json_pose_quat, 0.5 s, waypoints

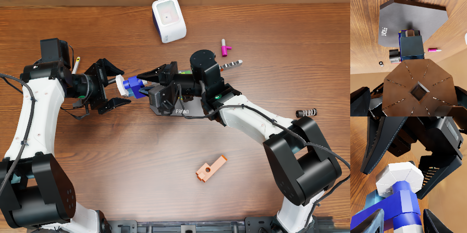R 380 121 177, 19 96 -23, 60 7 80, 38. L 372 175 172, 24 -73 -64, 97 23 10, 78. Camera 49 44 896, 31 -1 -95, -2 -100 0
{"right": {"position": [0.380, 0.121, 0.177], "rotation": [0.130, -0.308, -0.721, -0.607], "gripper": 0.038}, "left": {"position": [0.372, 0.175, 0.172], "rotation": [0.356, 0.578, 0.698, -0.226], "gripper": 0.078}}

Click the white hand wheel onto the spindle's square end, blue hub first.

{"right": {"position": [0.380, 0.120, 0.174], "rotation": [0.127, -0.313, -0.721, -0.605]}, "left": {"position": [0.374, 0.177, 0.174], "rotation": [0.356, 0.577, 0.700, -0.222]}}
